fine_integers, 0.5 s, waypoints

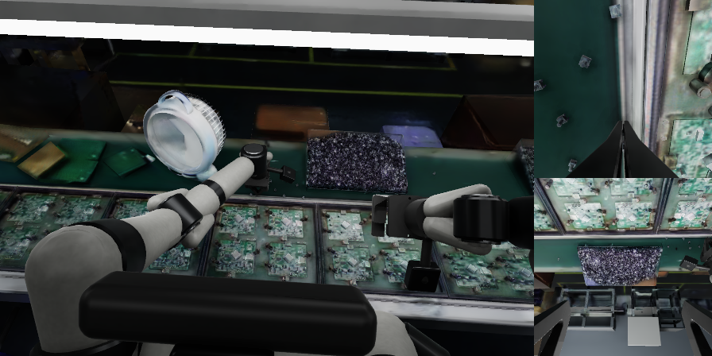R 280 -254 336, 57 -2 -82, 2 100 -1, 89. L 570 29 28, -1 -1 -100, -100 3 1, 1. Camera -74 -25 826, 66 3 -75, 6 -100 1
27977,-25426,33639,252,25396,-208,8934,56994,2942,2844,21855,-22455,12,132

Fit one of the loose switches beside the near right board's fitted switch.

27977,-25426,33639,252,25396,-208,8934,57015,3028,4800,21910,-22366,11,0
